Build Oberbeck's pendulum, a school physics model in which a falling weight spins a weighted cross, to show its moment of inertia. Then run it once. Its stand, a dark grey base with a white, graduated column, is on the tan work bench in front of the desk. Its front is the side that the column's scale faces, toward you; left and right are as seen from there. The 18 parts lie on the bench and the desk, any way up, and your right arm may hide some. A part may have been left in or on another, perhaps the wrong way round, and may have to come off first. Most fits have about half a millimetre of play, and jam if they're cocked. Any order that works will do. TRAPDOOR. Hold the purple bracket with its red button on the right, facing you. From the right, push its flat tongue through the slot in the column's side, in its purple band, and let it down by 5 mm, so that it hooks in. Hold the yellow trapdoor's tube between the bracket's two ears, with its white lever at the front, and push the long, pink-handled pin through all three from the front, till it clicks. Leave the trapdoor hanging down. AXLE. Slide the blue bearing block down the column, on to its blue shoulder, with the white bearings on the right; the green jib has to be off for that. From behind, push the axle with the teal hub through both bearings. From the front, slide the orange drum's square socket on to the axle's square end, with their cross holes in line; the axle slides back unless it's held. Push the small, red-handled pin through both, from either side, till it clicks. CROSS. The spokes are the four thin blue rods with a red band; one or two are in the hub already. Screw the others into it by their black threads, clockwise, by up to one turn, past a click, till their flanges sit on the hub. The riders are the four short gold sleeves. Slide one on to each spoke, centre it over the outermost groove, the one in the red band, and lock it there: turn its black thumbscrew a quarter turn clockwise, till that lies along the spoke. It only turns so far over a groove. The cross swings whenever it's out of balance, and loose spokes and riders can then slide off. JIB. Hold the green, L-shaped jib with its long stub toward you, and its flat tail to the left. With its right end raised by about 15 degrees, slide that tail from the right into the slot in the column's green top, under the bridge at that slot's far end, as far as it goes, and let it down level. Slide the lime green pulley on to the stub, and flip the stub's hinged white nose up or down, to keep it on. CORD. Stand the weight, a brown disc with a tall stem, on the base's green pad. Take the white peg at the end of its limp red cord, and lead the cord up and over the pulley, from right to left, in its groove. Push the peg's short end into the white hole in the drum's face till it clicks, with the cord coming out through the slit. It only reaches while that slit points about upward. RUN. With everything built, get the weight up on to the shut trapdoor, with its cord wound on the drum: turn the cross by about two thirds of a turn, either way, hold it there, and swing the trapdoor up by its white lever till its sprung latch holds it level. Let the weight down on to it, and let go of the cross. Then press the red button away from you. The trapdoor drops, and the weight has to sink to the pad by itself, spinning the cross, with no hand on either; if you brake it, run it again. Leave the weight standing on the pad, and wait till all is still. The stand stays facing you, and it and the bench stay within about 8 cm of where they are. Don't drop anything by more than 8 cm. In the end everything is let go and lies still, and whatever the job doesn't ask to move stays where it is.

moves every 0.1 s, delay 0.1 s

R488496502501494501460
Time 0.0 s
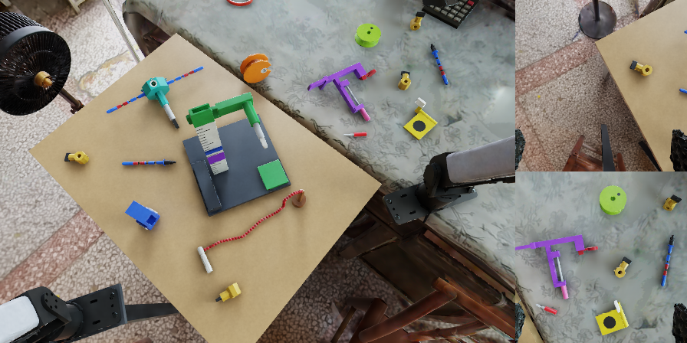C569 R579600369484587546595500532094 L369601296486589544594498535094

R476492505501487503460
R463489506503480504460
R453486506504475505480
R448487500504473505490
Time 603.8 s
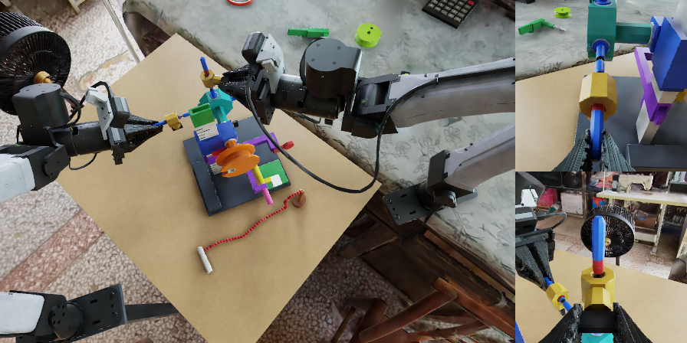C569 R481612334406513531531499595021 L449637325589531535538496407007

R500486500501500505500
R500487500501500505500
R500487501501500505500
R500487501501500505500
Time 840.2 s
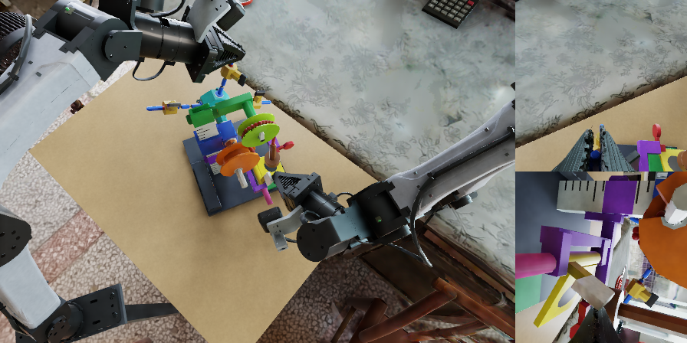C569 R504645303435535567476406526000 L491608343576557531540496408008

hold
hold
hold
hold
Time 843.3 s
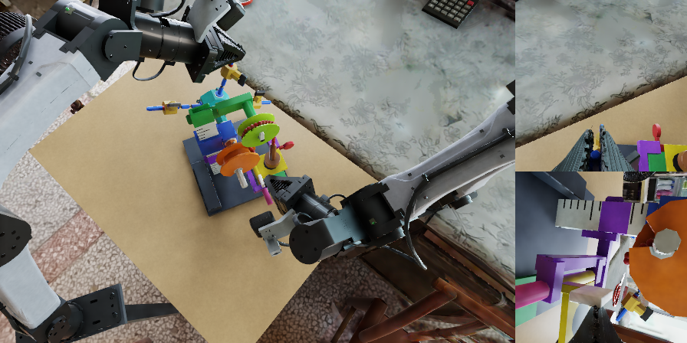C569 R500644301433536565474407526000 L491608343576557531540496408008

R506502504
R503500503
hold
hold
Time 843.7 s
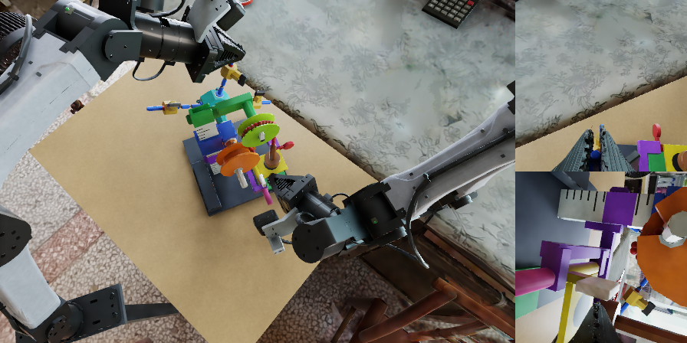C569 R502645302434536566474407525000 L491608343576557531540496408008

hold
hold
hold
R499496496499500502500
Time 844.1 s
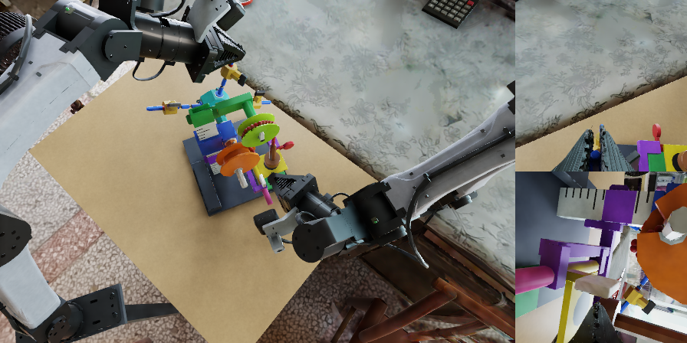C569 R502645302434536566474407525000 L491608343576557531540496408008

R498491492499500503500
R500490491
R501490490
R501490487
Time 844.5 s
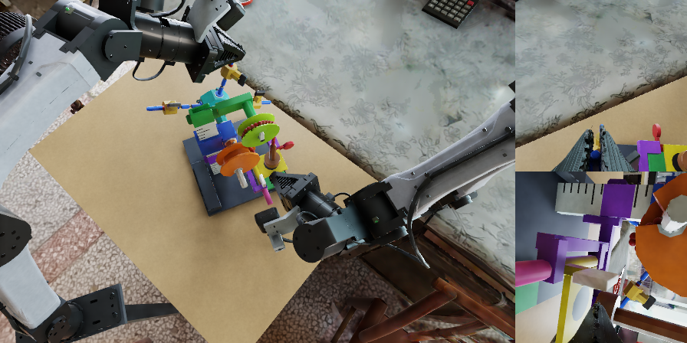C569 R503645303435535568475407526000 L491608343576557531540496408008

R501490486
R501489486
R502488486
R505494487501498498500
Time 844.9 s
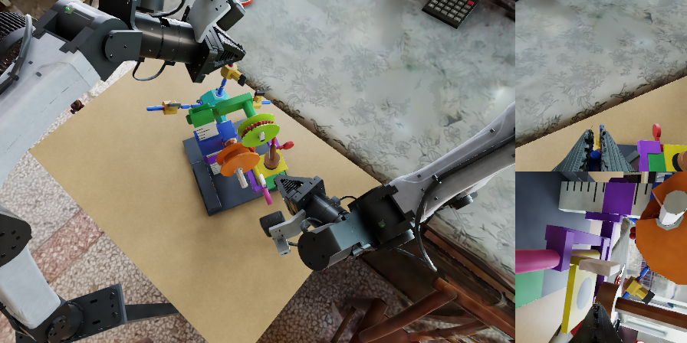C569 R505644301435535567475407525000 L491608343576557531540496408008

R508500489501497494500
R507502493503496491500
R505500497504495490500
R503499498505493489500
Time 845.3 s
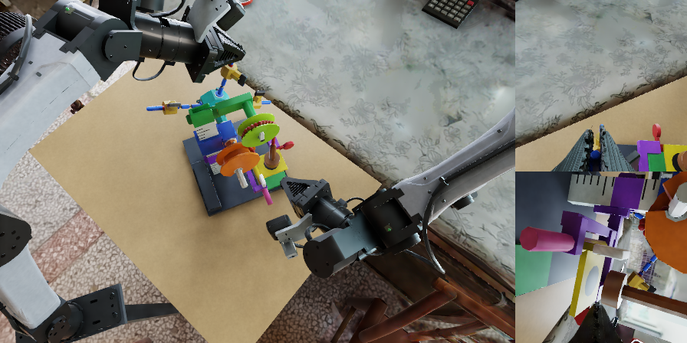C569 R509645300437537568470407523000 L491608343576557531540496408008

R503501499506492486500
R506506502508491481500
R510511505510489477500
R514513509511489474500
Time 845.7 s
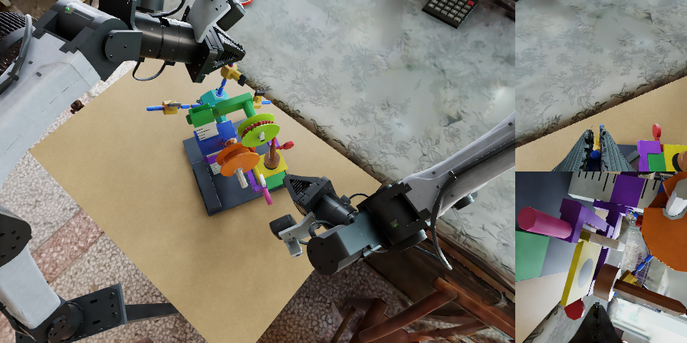C569 R510643301437539567460410515000 L491608343576557531540496408008

R516514510511488472500
R515514509511487472500
R516516508510486471500
R516516508510486472500
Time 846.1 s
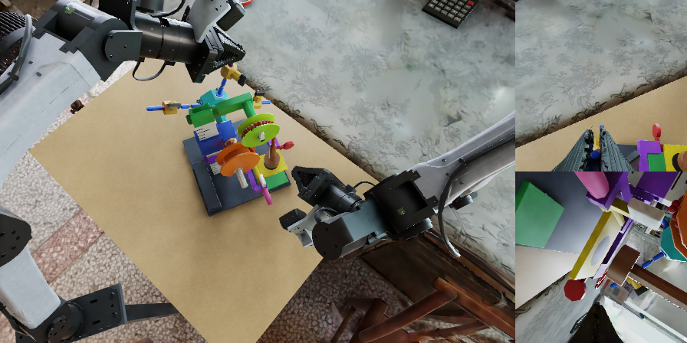C569 R515645306441544567442419502000 L491608343576557531540496408008

R516515507509487473500
R513515506508488476500 L486495496
R510514505507489478500 L475491493500499500500
R508514503505490482500 L470489492
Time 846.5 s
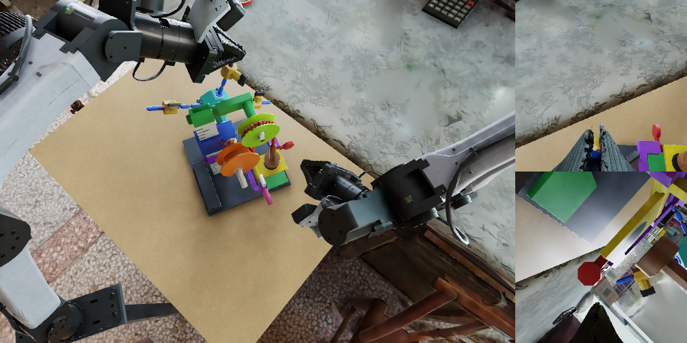C569 R519647310445549567428431492000 L490607343577556531539496408008

R504512501503492486500 L465491490
R501511500501493490500 L468494491
R498510500500495492500 L471496491
R496509499499495494500 L475497493
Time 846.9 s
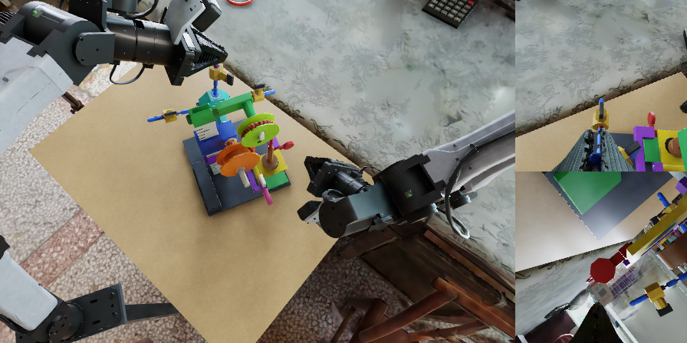C569 R521649313447551568423438487000 L482605340577556531540494409008

R494507497498495496500 L479497494
R494507496498495497500 L482497495
R494507496498495497500 L483497496
R494506496498496498500 L485496496
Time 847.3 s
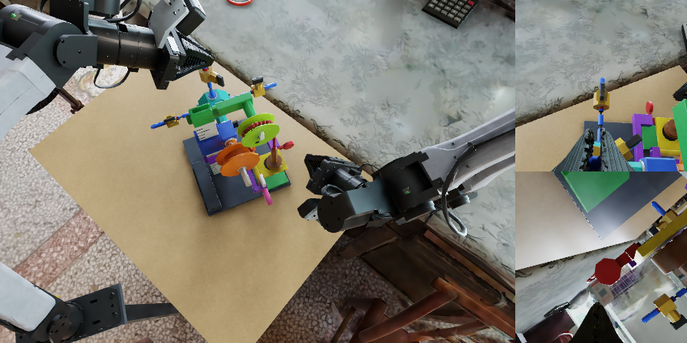C569 R520649314448551568422438487000 L478605338577556530540494409008

R494506495498496498500 L485496496
R494506495498496498500 L486495497
R495507495498496497500 L489495498
R495507495498496497500 L492494499
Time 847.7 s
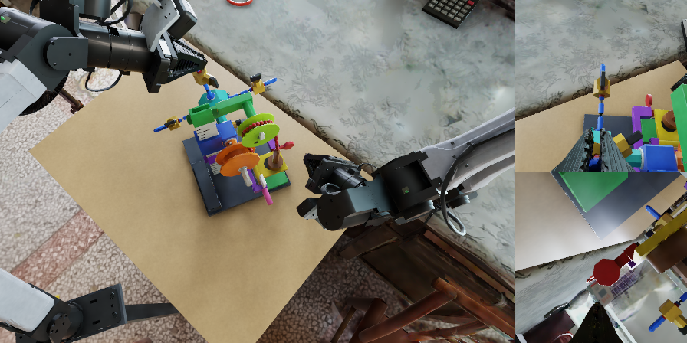C569 R520649314447551568423438487000 L475606337577557530540494409008

R495507494498495497500 L494494500503499501500
R495507494498495497500 L495494500503499500500
R497506495499496497500 L495494501503499500500
R498504497499498498500 L496493501503499500500
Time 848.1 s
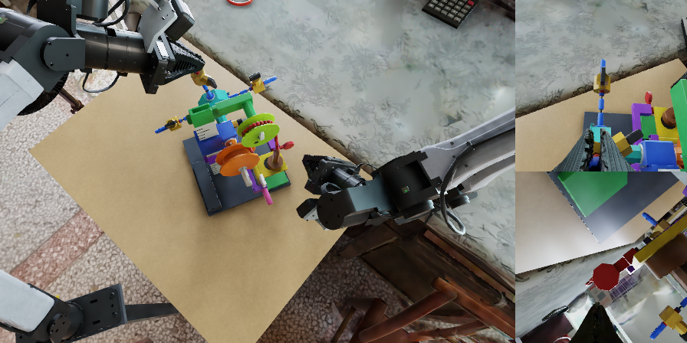C569 R519650313446552566422439486000 L474606337576557530540493409007

R499503498 L497493501
R499503499 L497493501
L497493501
L497493501
